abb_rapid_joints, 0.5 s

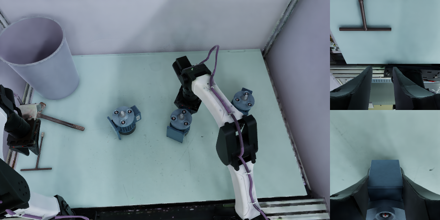R joints 25 134 123 -71 10 48, 423 -106 82, 21 -9 -97, -39 -92 1, 44. L joints 27 91 75 -76 -1 22, 204 431 133, -2 -1 -100, 10 -99 1, 30. Camera -41 -21 926, 47 0 -88, 4 -100 2
T_ROB_R: MoveAbsJ [25.1,133.8,123.3,-71.4,9.8,47.7], vmax, fine, tool0;
T_ROB_R: g_MoveTo 44.1;
T_ROB_L: MoveAbsJ [27.5,91.0,75.1,-75.8,-1.1,21.8], vmax, fine, tool0;
T_ROB_L: g_MoveTo 29.5;

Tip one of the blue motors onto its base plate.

T_ROB_R: MoveAbsJ [32.6,118.9,108.4,-58.3,22.4,51.7], vmax, fine, tool0;
T_ROB_R: g_MoveTo 39.2;
